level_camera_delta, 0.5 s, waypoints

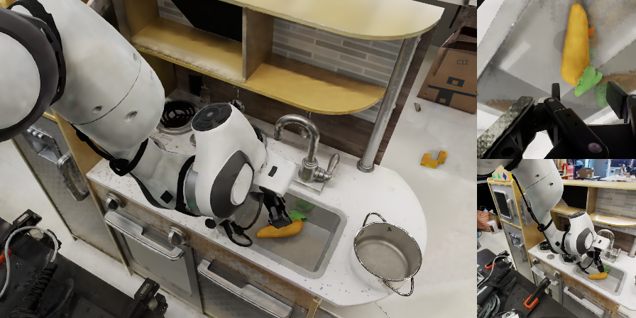R 98 739 485, 40 91 7, -19 0 98, 52. Camera 832, 0 76 65, 100 0 0

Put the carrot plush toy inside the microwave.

R500508504500501502501
